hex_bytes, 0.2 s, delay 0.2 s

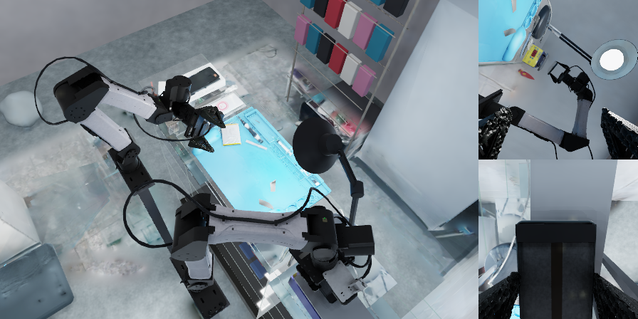R 214 875 217, 24 96 -13, -82 13 -55, 74. L -70 868 619, 74 9 -67, 39 -86 32, 93. Camera 1038, 0 85 53, 100 0 0

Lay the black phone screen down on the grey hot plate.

83780284E7C68187E763380080080080080080000D
